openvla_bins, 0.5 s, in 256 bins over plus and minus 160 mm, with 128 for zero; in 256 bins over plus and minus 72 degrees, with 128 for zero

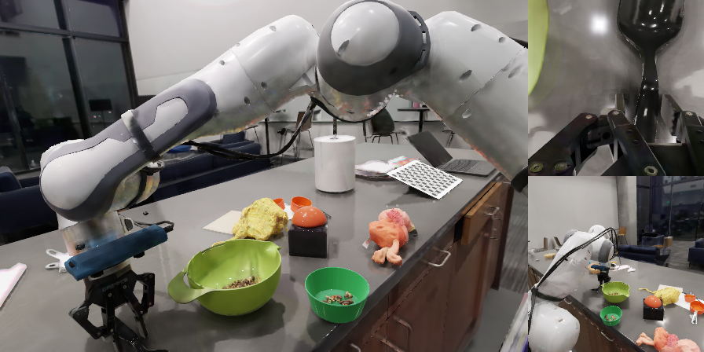R -231 281 514, 30 95 5, -66 25 -71, 40. Camera 401, -6 -96 -26

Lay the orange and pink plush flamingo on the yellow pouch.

128 128 128 128 128 128 115
